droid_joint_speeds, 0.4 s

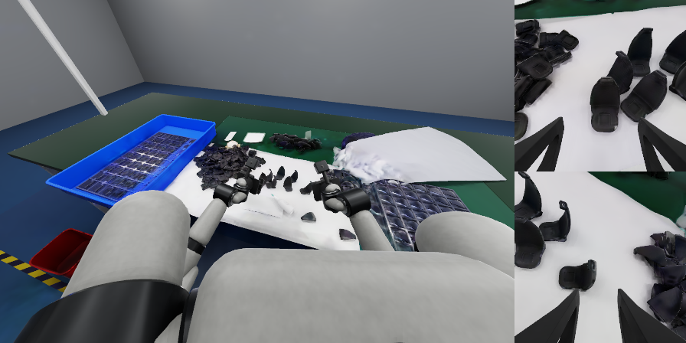R joints 23 28 -6 -146 4 64 4, 486 -190 100, 78 0 -63, 20 -95 24, 34. L joints 11 27 -17 -125 13 41 -5, 539 74 72, 74 -41 -53, -48 -88 1, 67. Torso joints 673. Base. Camera 64 62 595, 71 1 -70, 2 -100 0

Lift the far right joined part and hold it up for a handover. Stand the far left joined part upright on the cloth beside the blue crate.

[0.01, -0.01, 0.00, -0.01, -0.03, 0.01, -0.02, 0.62, 0.00, -0.04, -0.05, 0.07, -0.04, -0.09, 0.00, 0.25, 0.000, 0.000, 0.000, 0.000]
